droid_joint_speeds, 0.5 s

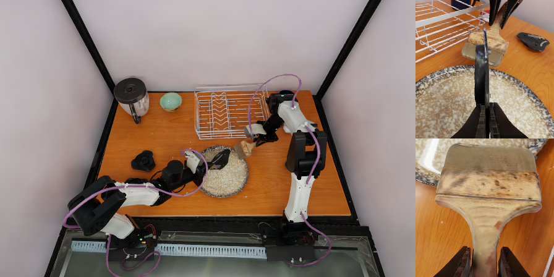R joints 1 119 102 -79 -22 -104, 371 -221 104, -13 38 -92, 96 27 -3, 18. L joints -48 85 24 45 9 -9, 253 -6 125, 53 -80 -28, -79 -59 19, 2. Camera -155 -12 967, 54 1 -84, -1 -100 -2

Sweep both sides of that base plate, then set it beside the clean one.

[0.00, 0.00, 0.00, 0.01, 0.00, 0.00, 1.00, 0.00, 0.00, -0.01, 0.01, 0.01, -1.97, 1.00]
